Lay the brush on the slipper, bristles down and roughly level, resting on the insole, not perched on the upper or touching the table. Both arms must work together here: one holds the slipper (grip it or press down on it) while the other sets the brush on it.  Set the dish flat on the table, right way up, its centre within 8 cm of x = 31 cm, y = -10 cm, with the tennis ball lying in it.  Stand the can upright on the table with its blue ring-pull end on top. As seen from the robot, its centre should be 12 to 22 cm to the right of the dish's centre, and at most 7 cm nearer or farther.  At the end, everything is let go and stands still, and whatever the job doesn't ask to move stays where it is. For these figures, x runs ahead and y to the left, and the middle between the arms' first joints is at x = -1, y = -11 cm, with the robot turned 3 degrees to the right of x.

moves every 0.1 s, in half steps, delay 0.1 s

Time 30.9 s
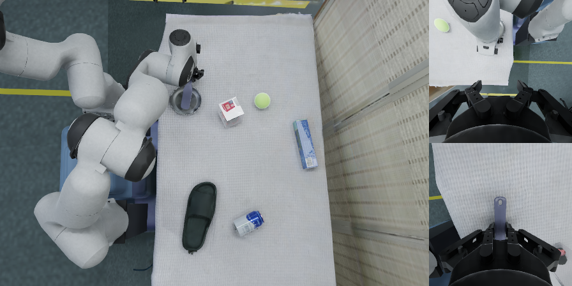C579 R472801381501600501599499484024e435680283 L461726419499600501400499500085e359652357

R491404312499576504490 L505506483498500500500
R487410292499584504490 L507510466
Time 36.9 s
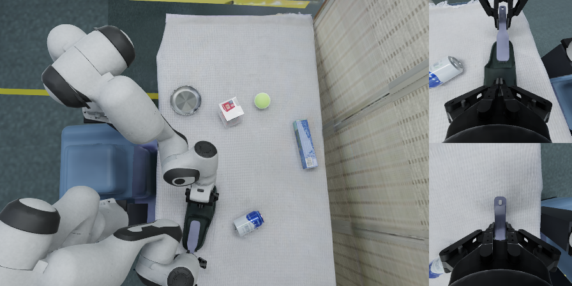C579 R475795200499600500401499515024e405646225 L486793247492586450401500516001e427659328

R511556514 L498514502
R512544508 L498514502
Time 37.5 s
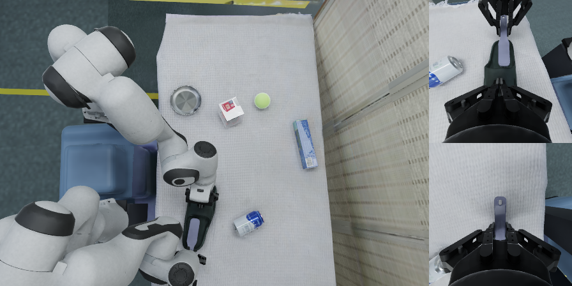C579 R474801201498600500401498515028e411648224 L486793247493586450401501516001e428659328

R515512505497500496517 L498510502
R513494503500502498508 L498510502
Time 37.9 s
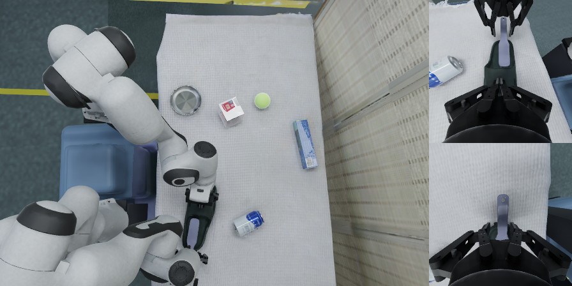C579 R476801202500600499401500514050e412648224 L486793247493586450401501516001e428659328

R539412518494518511500 L510492490
R582400540487534523512 L512476487
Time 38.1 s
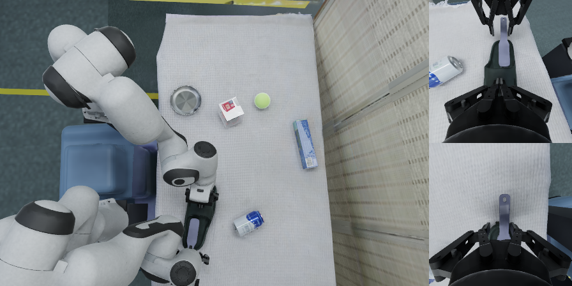C579 R477799202499600499401499517050e411647225 L486793247493586450401501515001e428659328

R616400557478546531512 L514462487
R645422569467556540516 L511456506504506499514
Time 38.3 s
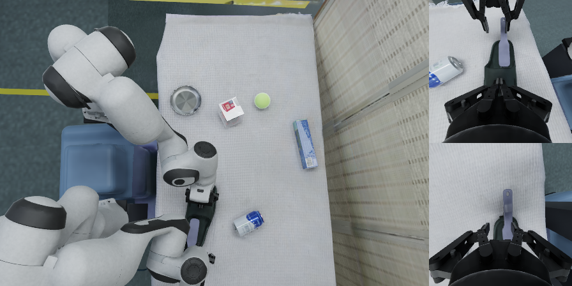C579 R483792206494600498403495525058e409647227 L486793247493586450401501516001e428659328

R663450574462562543508 L508450527505508497500
R674478570455566546514 L500456576513516493509
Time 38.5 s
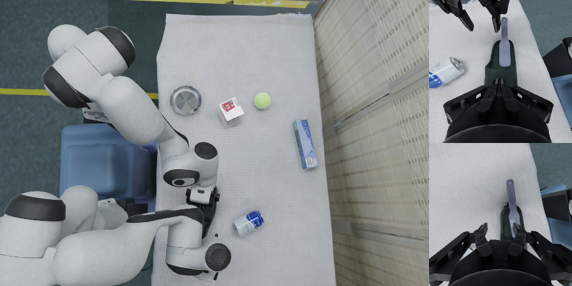C579 R493784213485599493408489538067e412648228 L487792247493587451401502517009e428659328

R678500560452566545507 L488464619516524488500
R637516528461548537500 L482468606515518493500
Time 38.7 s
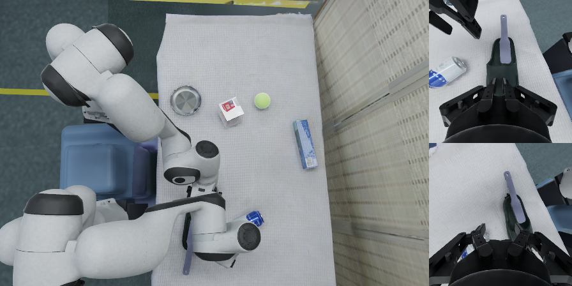C579 R504781221474596487417484553075e423651230 L488792251494588453402504521014e426658329

R639518522460546531507 L472472631516524490510
R603510503466534523507 L475470593511520494510
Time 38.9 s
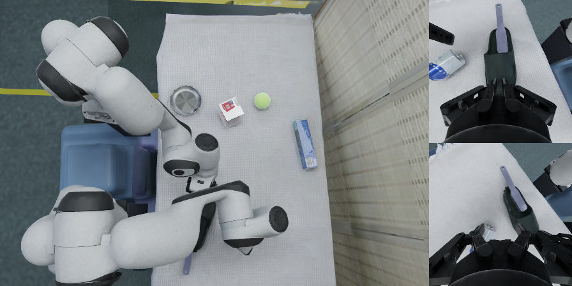C579 R514782227464592483425482564078e436658231 L488792259494590457403506525015e424656332

R609496506462536524500 L469472617514526491506
R595490504465530520500 L475472587511520494500
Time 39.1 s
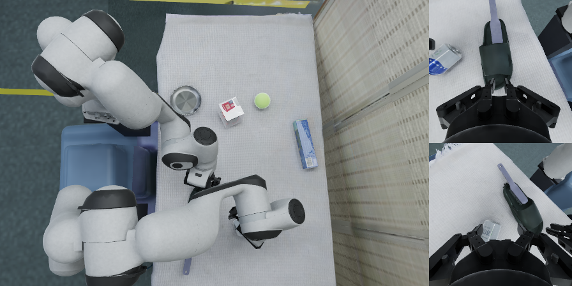C579 R521784229457588481433482572084e446665232 L487792267495592461405507530023e422654334

R604494511461530520500 L473474616514524491509
R589502506465524518500 L477472587511518494510
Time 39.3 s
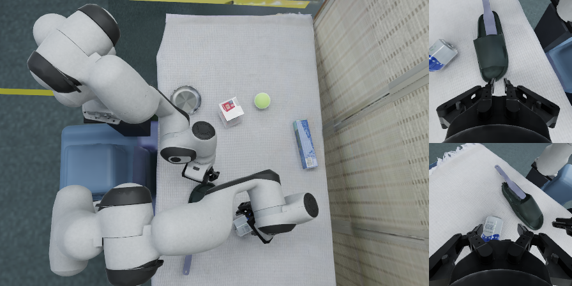C579 R527783232451585479439484577084e453672234 L486792273495593464407509535024e420653336

R593508505463524516500 L473476616514524491508
R587512504464524516500 L477474587511518494500
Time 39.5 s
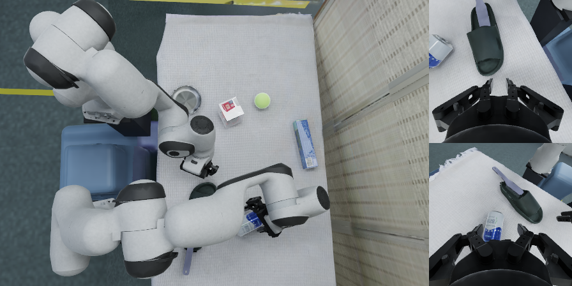C579 R533784235447581477444487582084e460681237 L485793280495594467409509540033e418652338

R575530496464522514500 L475478616515524493508
R566546494466522511500 L472480641518530490507
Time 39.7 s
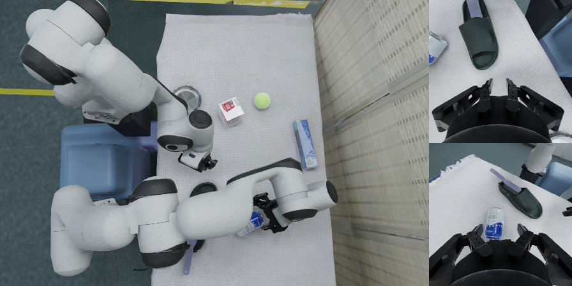C579 R536786237441577474449490585084e466691240 L484793287495595470411510545034e417650341

R552542483472516504500 L470482670522536489509
R540530477481510496500 L468482687524538489500
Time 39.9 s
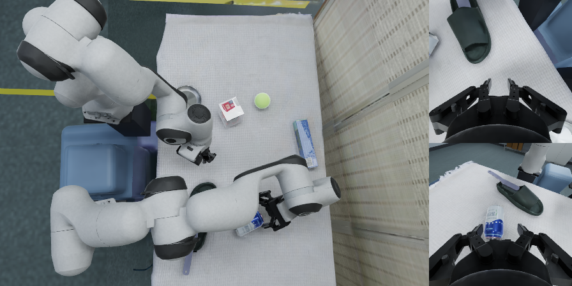C579 R538792238436571472453492588084e470703242 L483794296496597475415509552041e415649343

R533498475486506493500 L465482691524540489500
R519478474489506496500 L462482688524540489500
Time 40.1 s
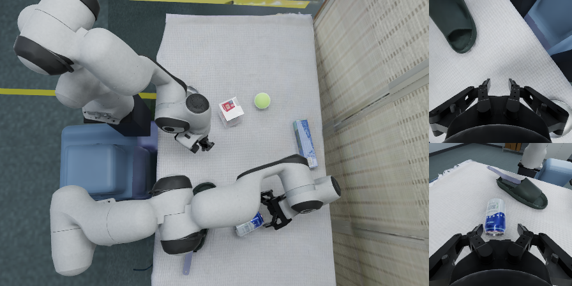C579 R540797238436571471454495589084e472711243 L482795310496598482421508561045e412648347

R513470473489504498500 L464482677524538489500
R507472474490504500500 L466484669522536489500
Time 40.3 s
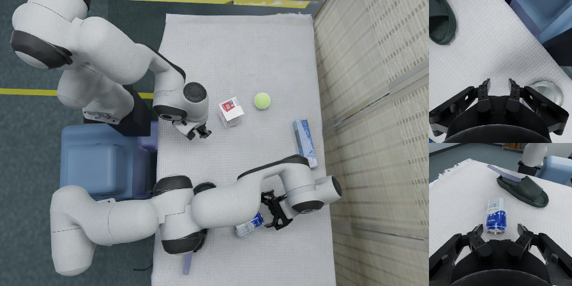C579 R542797238437572471455496589084e473713243 L480795324496599489428505569045e409647350

R505478474490504500500 L473502632519530492500
R502482473490504500500 L477520603515524493500
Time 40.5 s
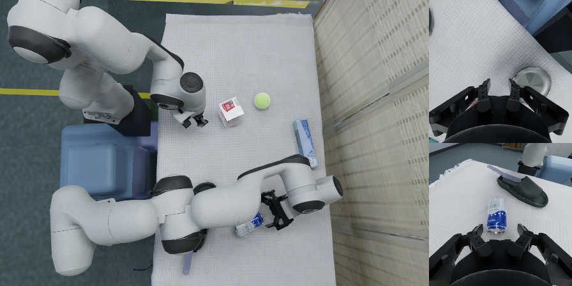C579 R542796238437572471455497589084e473713243 L478795337497600495434502575045e406646353

R503486477492502500500 L484530559509514494500
R503490483 L490534529505508497500
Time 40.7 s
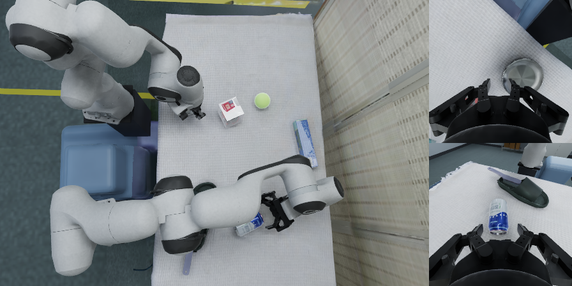C579 R542795236437571470456499590084e473713243 L477797344499600498439501579045e406646354

R500494492 L495524513
L500512508
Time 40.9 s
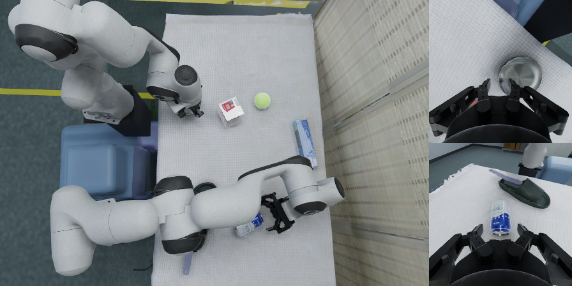C579 R542794235437571469456500590084e473713242 L476800346499600499440500580045e408647354

L502502508
L505494505
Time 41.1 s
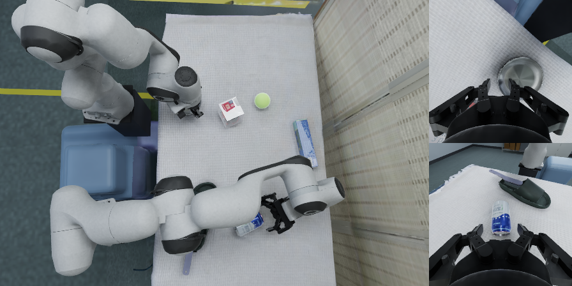C579 R542794235437571468456501590084e473713242 L475802346499600499440500580045e410647354

L505492505
L505492505
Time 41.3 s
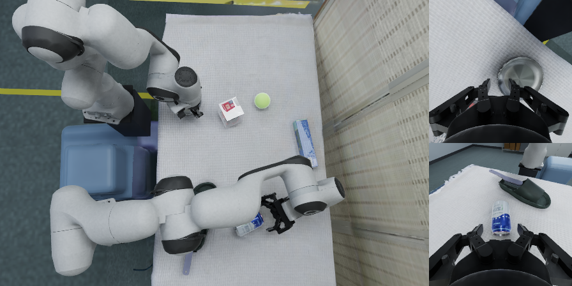C579 R542794235437571468456501590084e473713242 L475802346499600499441500581045e411647354

L505492503
L502492500
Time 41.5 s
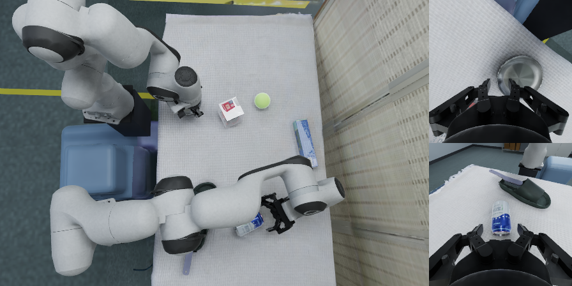C579 R542794235437571468456501590084e473713242 L476802347499600500442500581045e411647354

L502492498
L499494496
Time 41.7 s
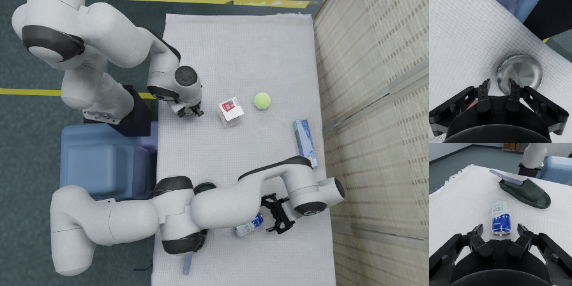C579 R542794235437571469456501590084e473713242 L476801347500600500441500581045e410647354

L497496496
L495498497
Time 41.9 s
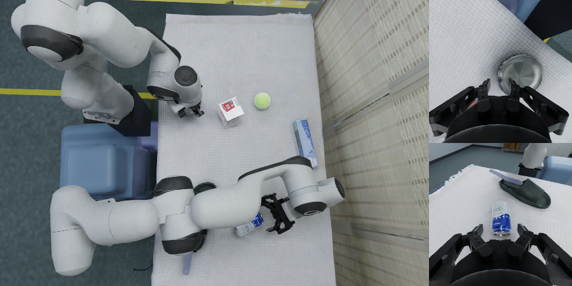C579 R542794235437571469456501590084e473713242 L477801347500600500441500581045e410647354

L494500499
L494502501
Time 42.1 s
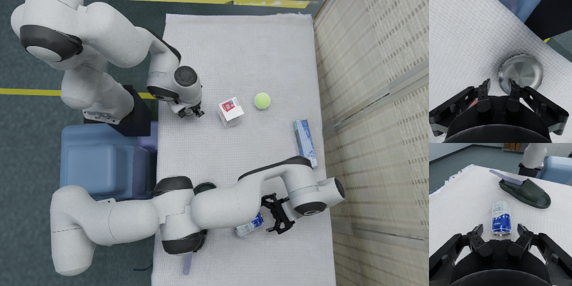C579 R542794235437571469456501590084e473713242 L477801347501600500441500581045e410647354

L494502501
L494500501
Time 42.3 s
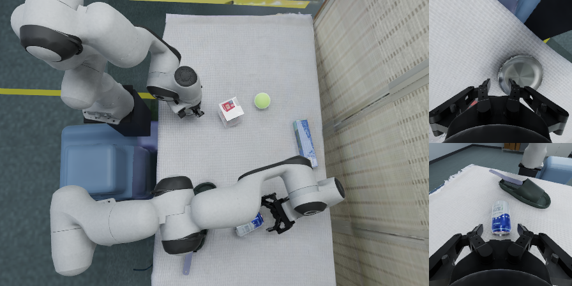C579 R542794235437571469456500590084e473713242 L476801347500600500441500581045e410647354

hold
hold
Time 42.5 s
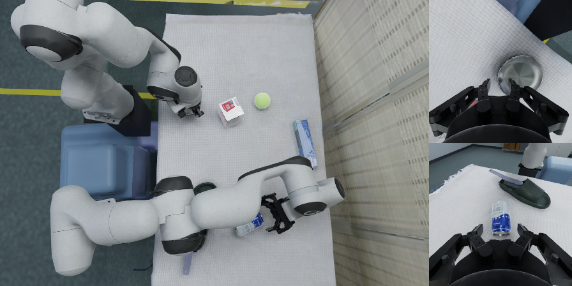C579 R542794235436571469456500590084e473713242 L476801347500600500441500580045e410647354

hold
hold
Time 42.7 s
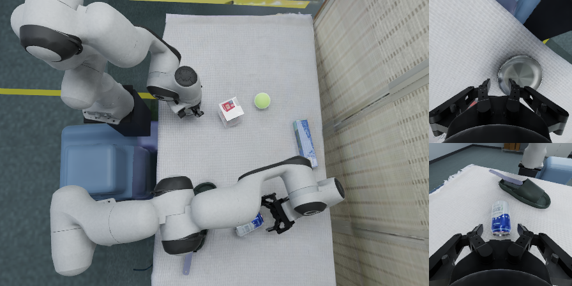C579 R542794235436571469456500590084e473713242 L476801347500600500441500580045e409647354

L498516502
L499532504
L501546504
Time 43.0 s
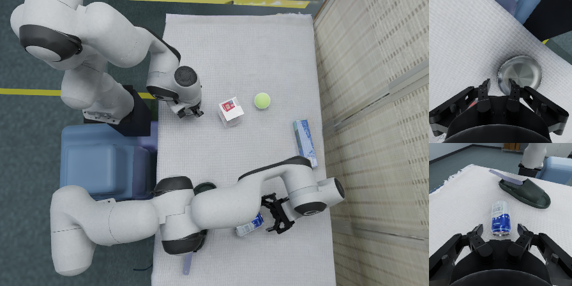C579 R542794235436571469456500590084e473713242 L475801347499600500441500580045e410647354

L505556503
L507548503
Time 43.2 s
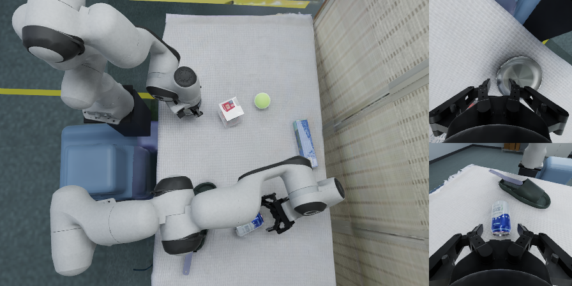C579 R542794235436571469456500590084e473713242 L475803347499600500441499580045e412648354

L508536500
L512526499500500498460
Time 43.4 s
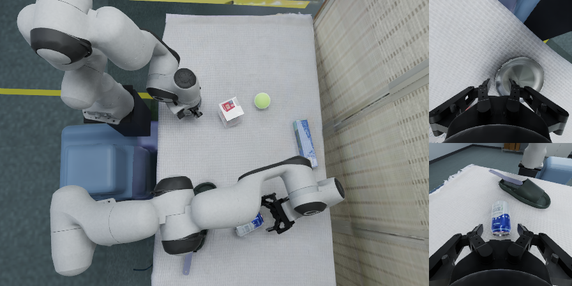C579 R542794235436571469456500590084e473713242 L474806347499600501441499580045e415648353

L516518499499500496460
L518514498497500496460
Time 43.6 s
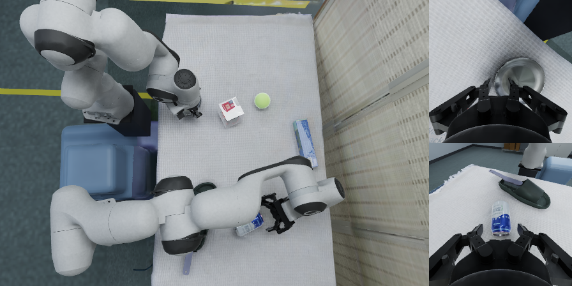C579 R542794235436571469456500590084e473713242 L474807347499600501441499580036e416649353

L516514499498500498469
R493512497 L514514499498500498479
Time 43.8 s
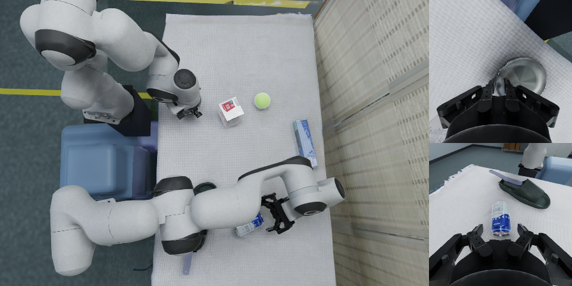C579 R542793235436571469456500590084e473713242 L474807348499600501440499580017e416649353

R487522495 L514514497500502498488
R473536489 L511498496500502498492
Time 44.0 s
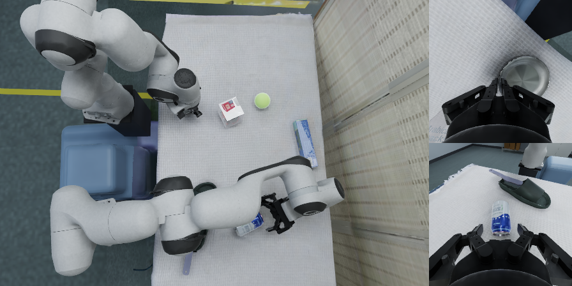C579 R542794235437571469456500590084e473712242 L475807348499600500440499580008e417649353

R464546485 L509482494500502500492
R460550484 L507476466500502500492
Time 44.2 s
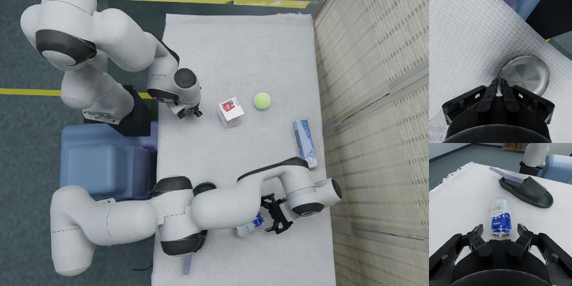C579 R541797234437571469455500589084e472711242 L475807348500600500440500580008e417649353

R457548482 L504468440
R464538485 L497472400
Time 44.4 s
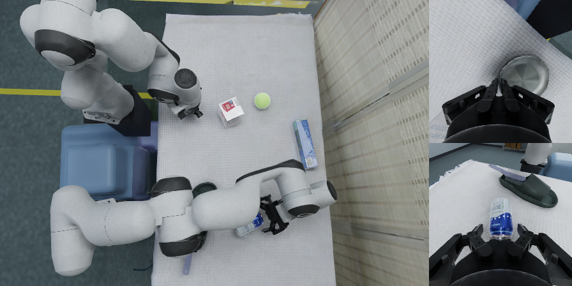C579 R538802233437571469455500589084e472708241 L476806346500600500441500581008e416649353

R469528488 L494478373
R480514492 L492484357
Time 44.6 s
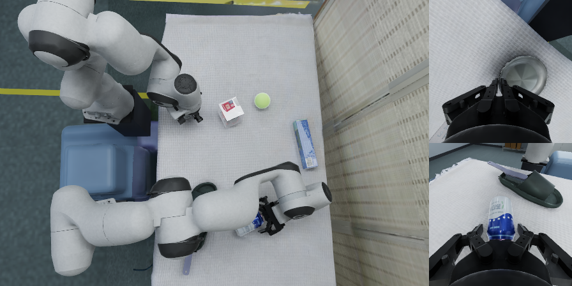C579 R536805232436571469455499589084e472707241 L476804339500600500441500581007e414648351

R489502494 L493490352
R497496496 L496494354
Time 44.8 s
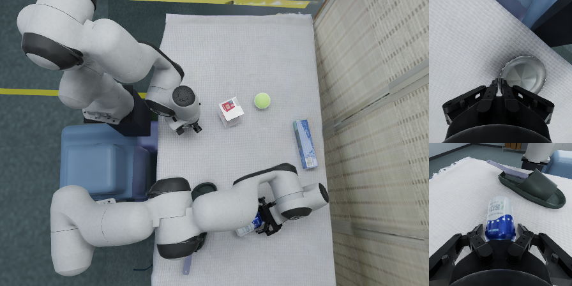C579 R534807232436570469455499589084e471705241 L475803328501600499442501581007e413648349

R501496496 L500498357
R501498496498502498460 L504506372
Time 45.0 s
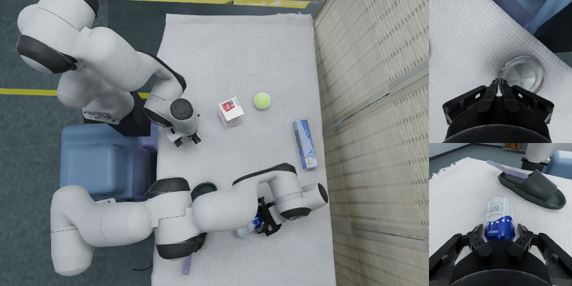C579 R534807231436570469455499589084e471705241 L474802317501600499442502581007e413649346

R501502496498502498460 L507510386
R501502496498502500460 L506522423
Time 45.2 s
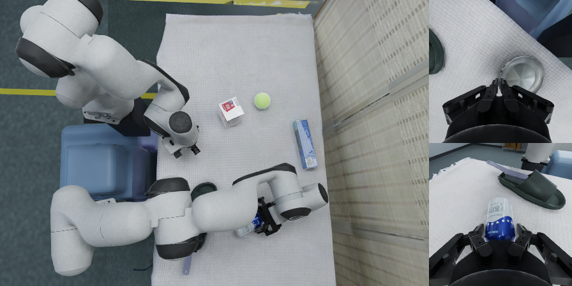C579 R534806231436571469455499590075e471704241 L474802307501600499442502581007e415649344

R502502498500500500460 L507532456
R502484498500500500460 L506530482
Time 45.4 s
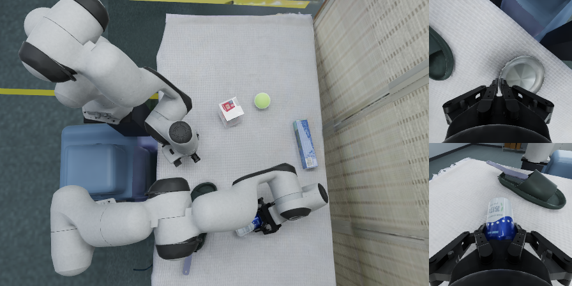C579 R534806231436571469456500590063e471704241 L474802300501600499442502581007e417650341

R502464498500500500460 L507522494
R485424507511496502460 L507514496502496500534
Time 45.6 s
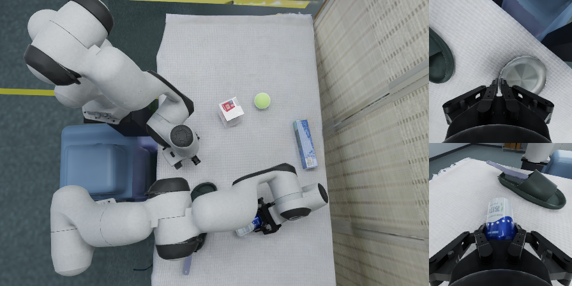C579 R534806231436571469456500590063e471704241 L474804299500600499442501581007e419651340

R471386516523490503490 L506508499502496500534
R432356537550476504490 L506506499502498500531
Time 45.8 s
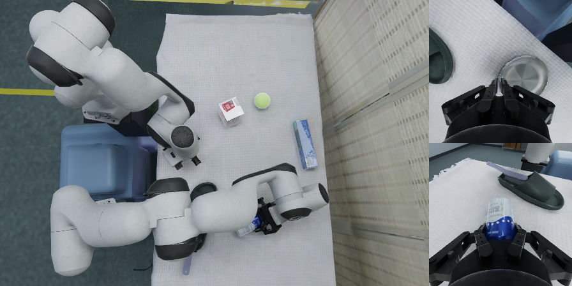C579 R534803232437571469455499589063e470701240 L474805299499600499442500581014e420652340

R401340554573464505490 L508502498502498498522
R364354572593454503490 L508484498500498498513
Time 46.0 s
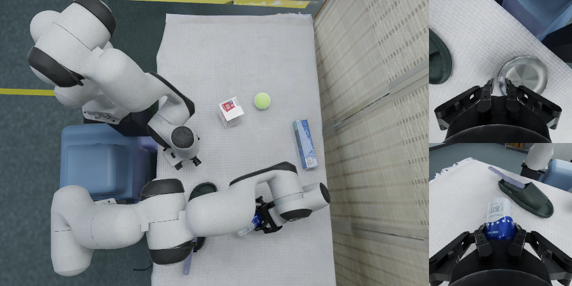C579 R531795234438574473450489586063e466692239 L474805299499600500441500581032e420652339

R337374579604446500490 L506468501
R319408583611440493490 L522430516
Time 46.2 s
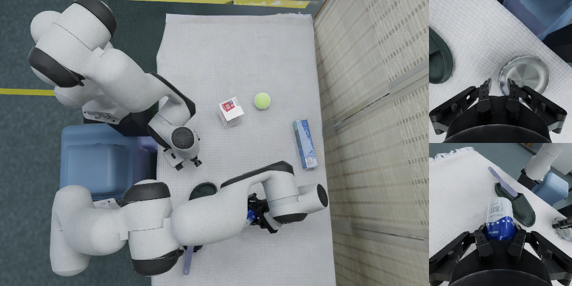C579 R525784240440578483440470574063e458679236 L474805298500600500441500581040e420652339

R307438584614436488490 L535394531
R305456582612434480490 L559362555500500502511
